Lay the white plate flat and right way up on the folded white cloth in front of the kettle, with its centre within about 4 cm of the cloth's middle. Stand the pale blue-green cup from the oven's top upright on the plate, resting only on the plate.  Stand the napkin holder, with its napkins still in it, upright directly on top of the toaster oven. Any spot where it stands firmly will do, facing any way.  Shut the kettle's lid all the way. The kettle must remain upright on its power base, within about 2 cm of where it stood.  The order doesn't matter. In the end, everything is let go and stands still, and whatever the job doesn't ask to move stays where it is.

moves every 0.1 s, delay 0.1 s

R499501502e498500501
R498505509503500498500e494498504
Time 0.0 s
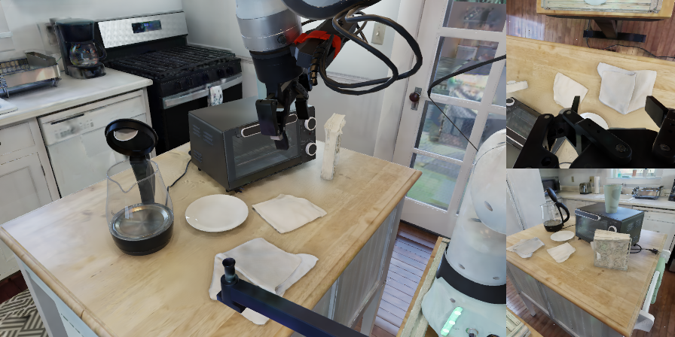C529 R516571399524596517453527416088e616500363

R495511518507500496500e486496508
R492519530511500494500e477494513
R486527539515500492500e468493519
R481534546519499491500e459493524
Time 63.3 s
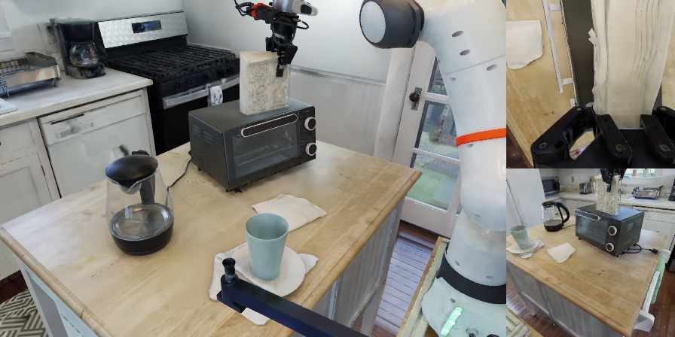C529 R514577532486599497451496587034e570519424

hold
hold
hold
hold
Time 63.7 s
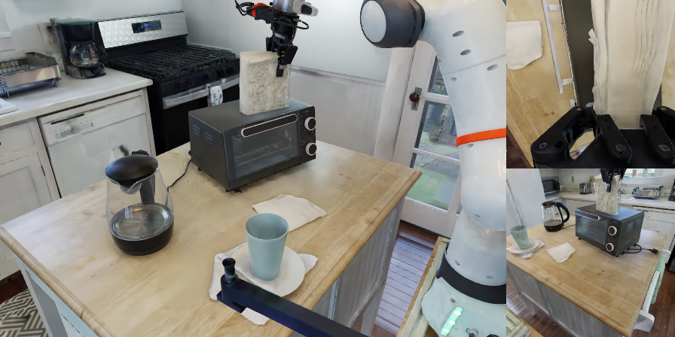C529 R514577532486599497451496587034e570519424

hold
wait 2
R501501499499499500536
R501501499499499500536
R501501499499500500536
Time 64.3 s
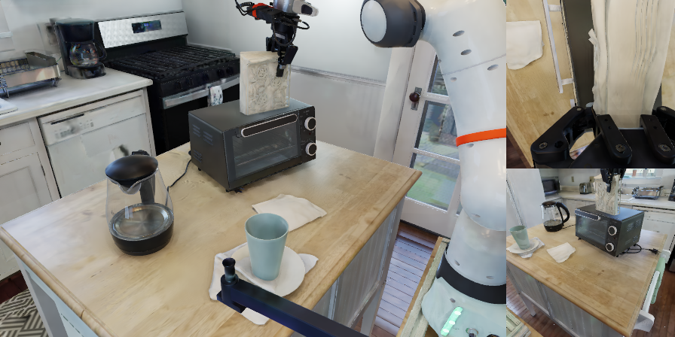C529 R514577532486599497450496587042e570519424

R501500500500500500528
R500499500500500500519
R500499500500500500510
hold
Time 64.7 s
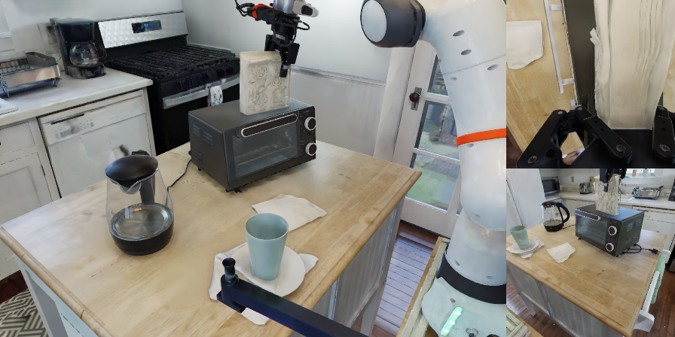C529 R514577532486599496450496587070e570518424

hold
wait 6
R500486500501500500500
R500473500503500501500
R500453500504500502509
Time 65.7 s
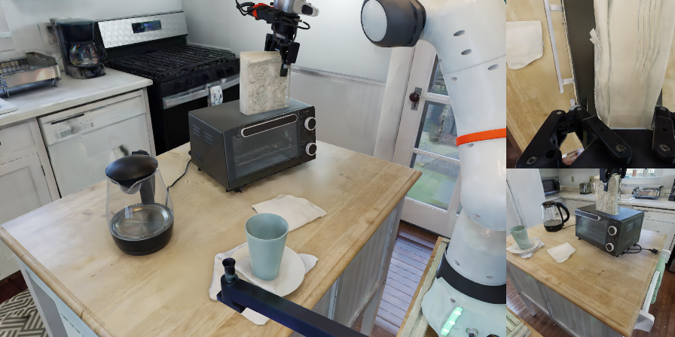C529 R514576532485599497450495587070e571518423

R501439499505500503509
R510442484506501503513
R519450470507501502506
R521469467505502501508
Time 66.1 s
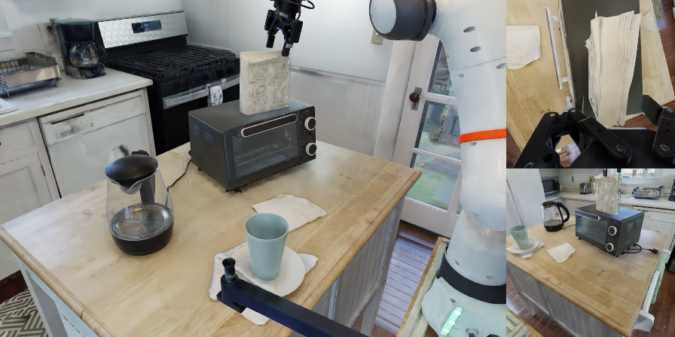C529 R514560531480598503450488586083e574514420

R517485470504502500500
R512497478503502500500
R509504486502503499500
R508505491502503499500
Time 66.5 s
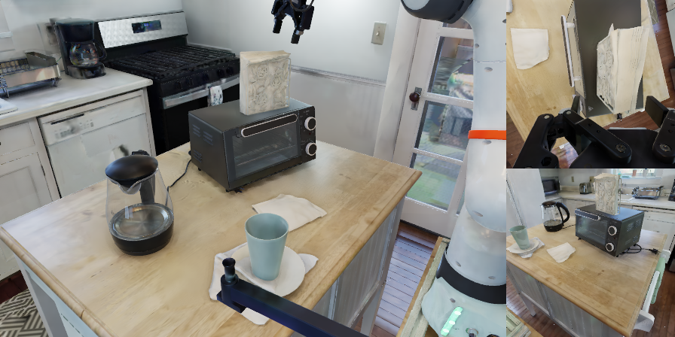C529 R519552522478597505449484585088e581506410

R508503494503503498500
R508501495504503498500
R507500496504503498500
R505500498503503499500
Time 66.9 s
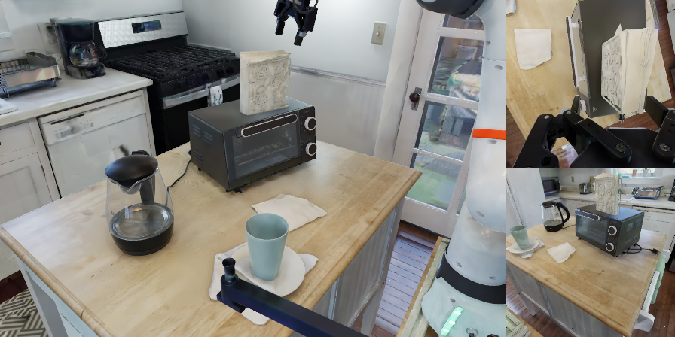C529 R520552520478597505449484585088e584505408

R504501500503503499500
R503502503503503498500
R502502504503503498500
R502502505503503498500
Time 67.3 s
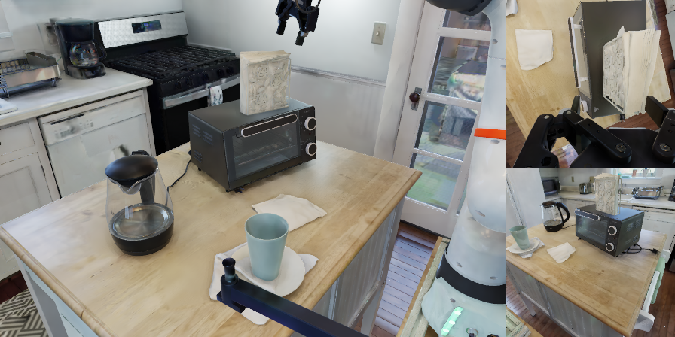C529 R521552518477597505449483584088e586504406

R502501505503503498500
R502501504502503498500
R502500502
hold
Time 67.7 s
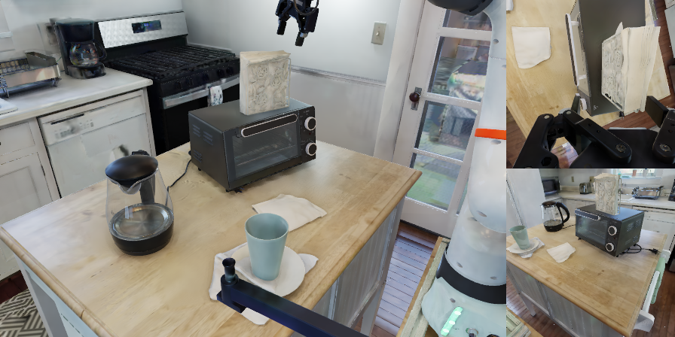C529 R521552519479597508451482585088e586504405

hold
hold
hold
hold
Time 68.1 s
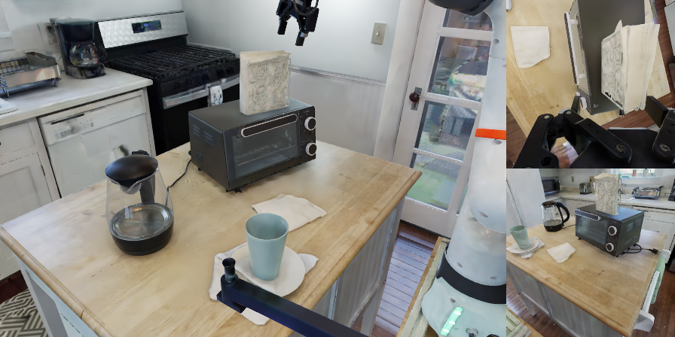C529 R521552519479597509451482586088e586503405

hold
hold
hold
hold
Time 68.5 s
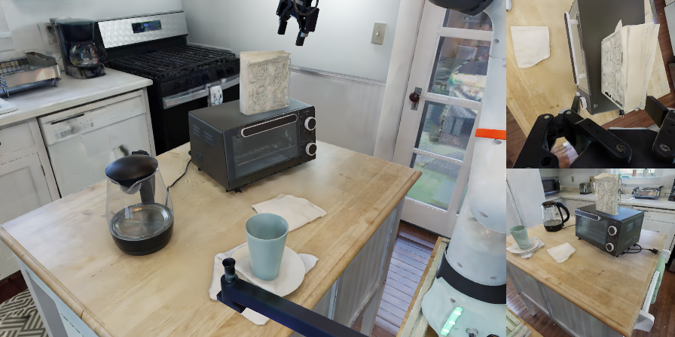C529 R521552519479597509451482586088e586503405

hold
hold
hold
hold
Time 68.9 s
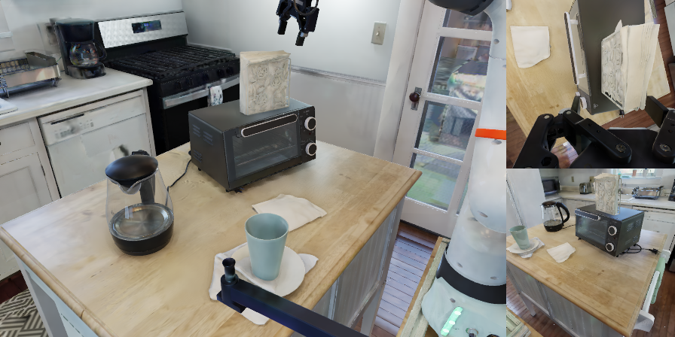C529 R521552519479597509451482586088e586503405

hold
hold
hold
hold
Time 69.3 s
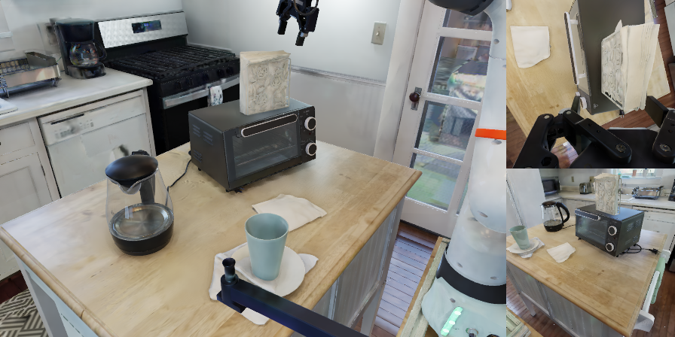C529 R521552519479597509451482586088e586503405

done
